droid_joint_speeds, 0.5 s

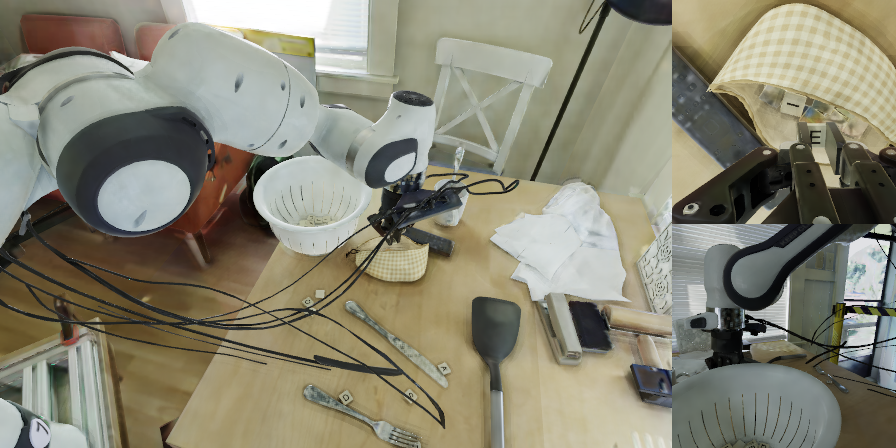R joints 3 51 6 -79 -5 130 -72, 728 109 62, 1 3 -100, -99 11 0, 17. Camera 328 -348 688, 35 63 -70, 87 -50 -2

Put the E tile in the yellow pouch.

[-0.01, 0.00, 0.02, 0.00, -0.02, 0.00, 0.01, 0.96]
